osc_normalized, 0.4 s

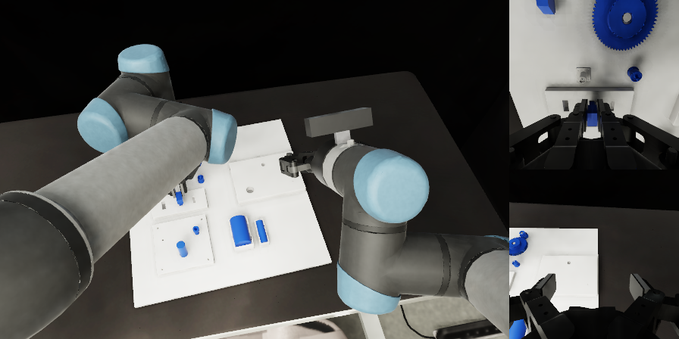R 563 -154 182, 70 10 -70, 14 -99 0, 85. L 602 113 47, -26 -4 -97, 14 -99 0, 11. Camera 144 -13 756, 57 -4 -82, -9 -100 -1

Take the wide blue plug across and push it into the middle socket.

[0.000, 0.000, 0.000, 0.000, 0.000, 0.000, -1.00, -0.004, -0.003, -0.016, 0.000, 0.000, 0.000, 1.00]
